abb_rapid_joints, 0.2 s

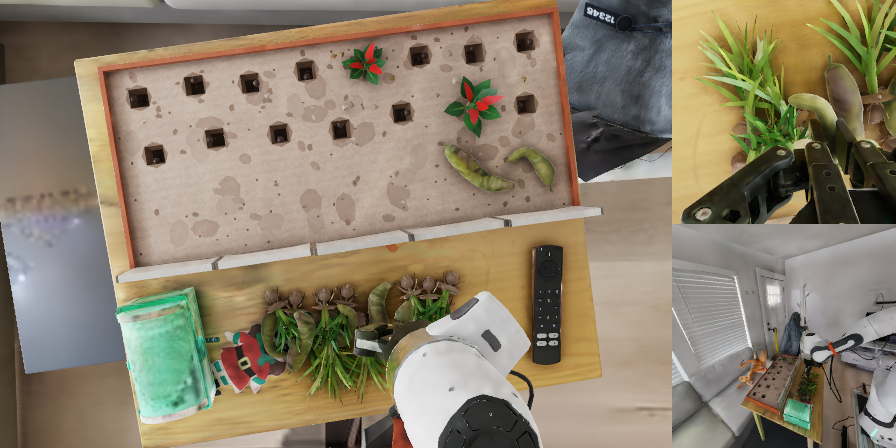R joints -5 -18 3 -145 1 127 3, 428 -11 52, 0 1 -100, 8 100 1, 13. Camera 602 102 777, -6 -5 -100, 0 -100 5
MoveAbsJ [-4.7,-18.1,2.9,-144.8,0.9,127.4,2.5], vmax, fine, tool0;
g_MoveTo 13.1;

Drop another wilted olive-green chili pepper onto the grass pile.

MoveAbsJ [-4.8,-18.0,3.0,-144.5,0.5,127.0,2.7], vmax, fine, tool0;
g_MoveTo 0.0;
